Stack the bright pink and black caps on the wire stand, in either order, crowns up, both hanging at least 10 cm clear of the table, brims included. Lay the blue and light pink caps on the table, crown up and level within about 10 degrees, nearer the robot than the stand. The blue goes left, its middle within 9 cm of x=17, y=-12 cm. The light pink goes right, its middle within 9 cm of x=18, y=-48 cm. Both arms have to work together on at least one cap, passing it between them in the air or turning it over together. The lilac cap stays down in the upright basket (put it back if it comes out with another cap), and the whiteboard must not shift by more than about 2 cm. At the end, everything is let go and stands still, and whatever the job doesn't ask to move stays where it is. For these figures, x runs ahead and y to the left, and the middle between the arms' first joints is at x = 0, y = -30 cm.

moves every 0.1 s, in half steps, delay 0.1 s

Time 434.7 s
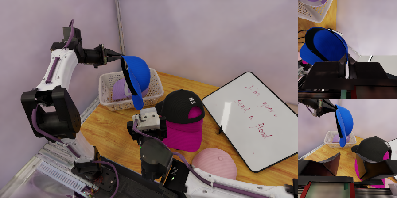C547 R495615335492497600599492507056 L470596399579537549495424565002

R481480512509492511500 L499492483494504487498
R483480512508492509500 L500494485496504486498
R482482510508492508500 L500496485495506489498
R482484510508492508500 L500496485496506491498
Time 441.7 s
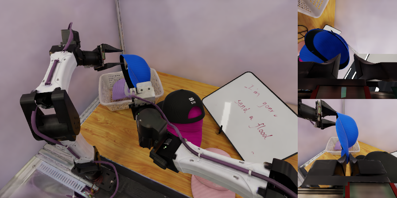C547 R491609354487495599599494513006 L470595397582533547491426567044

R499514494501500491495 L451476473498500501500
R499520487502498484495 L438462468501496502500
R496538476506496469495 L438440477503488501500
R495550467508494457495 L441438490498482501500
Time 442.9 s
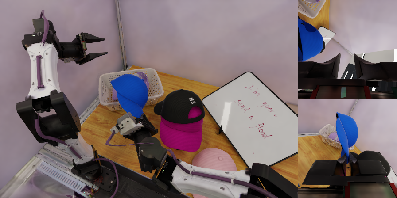C547 R490626342473492596579440517006 L455581394574531559481425564044

R487552464517490443495 L492504508496496502500
R486550462517488443495 L493508509
R489548464518488445495 L494508507
R489548464517488443495 L497504503
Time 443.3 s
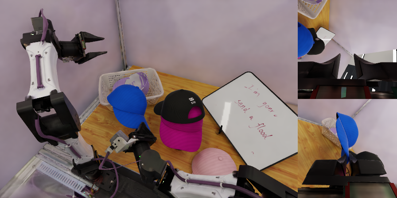C547 R489633337467494594559420515006 L454582395573533560480426565044

R491548465518488445495
R491546465518490445495
R491546465518488445495
R491546465519488444495
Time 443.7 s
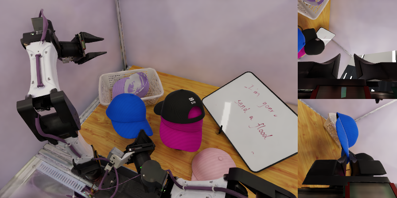C547 R488639332461496592535407511006 L454582395573533560480427565044

R493546464519488442495
R493546464519488444495
R493546464518488445495
R493546464518488445495
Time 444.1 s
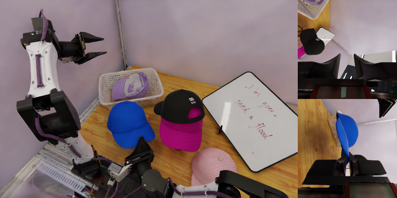C547 R488645328455500589508400504006 L454582395573533560480427565044

R496546465518490445495
R496548465518490445495
R496550469516490452495
R497554473513492460495
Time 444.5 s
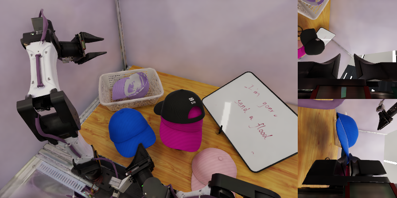C547 R487650323451505587483402496006 L454582395573533560480427565044

R498554481510494472495
R499554487505496482495
R501544491503498492495
R501534493
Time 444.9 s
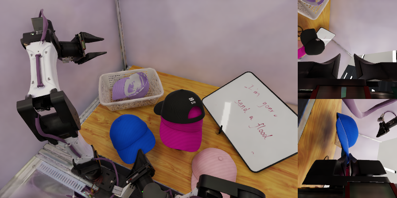C547 R487658322450508586471405492006 L454582395573533560480426565044

R502524495496500500540
R504520494487502499540
R505526496472504497540
R507536497461506495538
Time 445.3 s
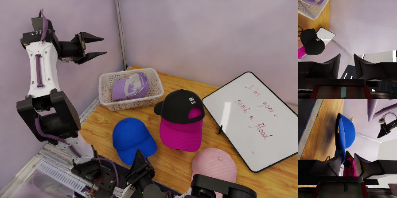C547 R487661322450511586470405494046 L454582395573533560480426565044

R506536498452506495534
R506538498448508496523
R504546500443510494500
R508552499441510490500
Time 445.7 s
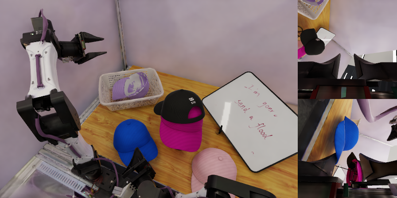C547 R487664321451528583469406513080 L454582395573533560480426564044

R515556500441512489500
R522554499443512490500
R520544496453510492500
R521538493457510492500
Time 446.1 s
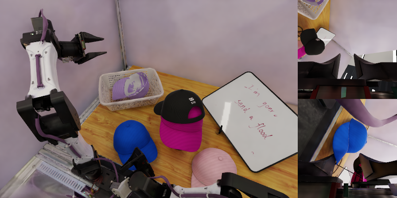C547 R487669322455546577467412534080 L454582395573533560480426564044

R518530492462510492500
R515522496463510494500
R512512497471508497500
R514510496472508497500
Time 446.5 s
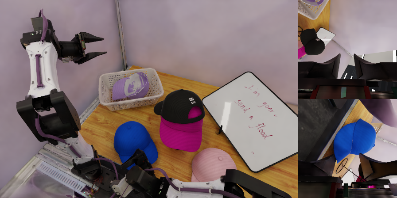C547 R488674321459561568465420550080 L454582395573533560480426564044

R515512496474508496500
R512504497480508498500
R512500497485508500500
R511500495488506498500
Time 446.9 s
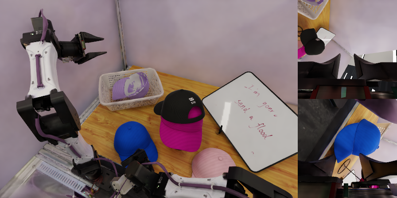C547 R488676321461566564465425556080 L454582395573533560480426564044

R511500495493506499500
R510496498495506498500
R508494499496506500500
R507492501496504500500
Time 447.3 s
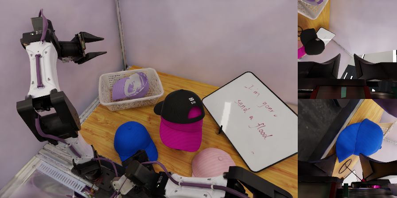C547 R489677321462568563465427558080 L454582395573533560480426564044

R505492502
R503492503
R501494502
hold
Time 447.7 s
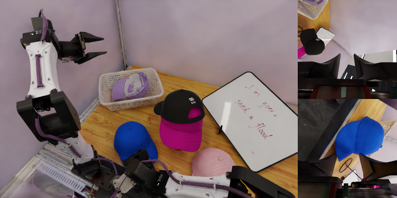C547 R490675321463569562466427560080 L454582395573533560480426564044

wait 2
R504500489
R510500478
R525498457
R537504439
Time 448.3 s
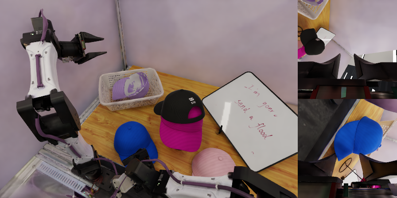C547 R490673320462568563468427560080 L454582395573533560480426564044

R538514442
R535496450
R538480457501504493500
R541470463501504493500
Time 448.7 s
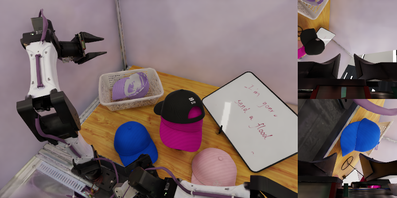C547 R493670313459568561468426560080 L454582395573533560480426564044

R539468468501504491500
R534492477500504489500
R532518484500504485500
R526528489500504485500
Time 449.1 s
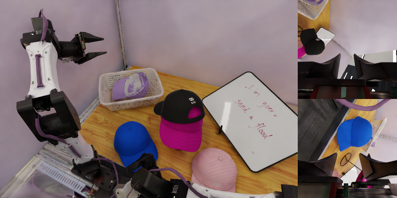C547 R495663310458566562470426560080 L454582395573533560480426564044

R520528491501504487500
R518526492502502488500
R517524493502502488500
R514524492500502489500
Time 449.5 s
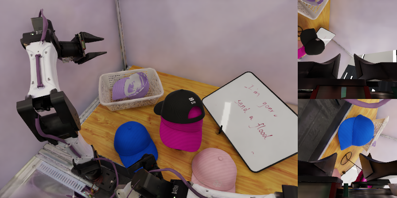C547 R496663310460567563469426559080 L454582395573533560480426564044

R513522494501502491500
R512522497499502492500
R508518499
R504512498
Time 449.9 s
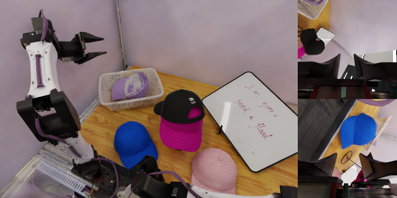C547 R497665309463568563466427559080 L454582395573533560480426564044

R500504500
hold
hold
hold
